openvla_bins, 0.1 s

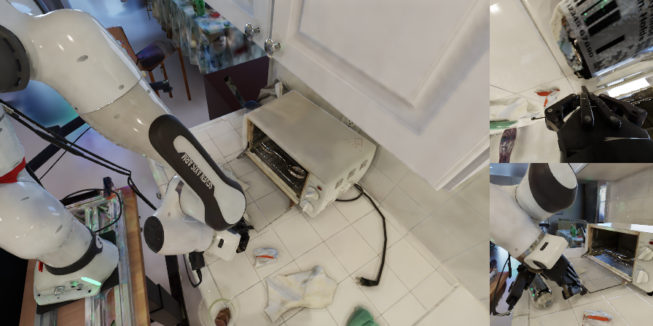R 14 200 769, 55 18 81, -27 -88 38, 0. Camera 755, 0 -62 -79

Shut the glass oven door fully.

130 121 122 128 128 128 0
